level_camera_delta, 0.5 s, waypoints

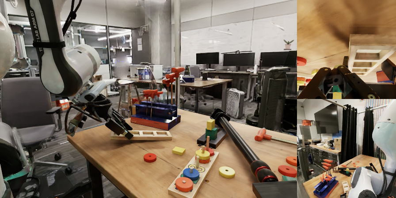R -72 250 602, 67 73 9, -13 0 99, 54. Camera 277, 0 21 98, 100 2 0

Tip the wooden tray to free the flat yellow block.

R498511502499501501517
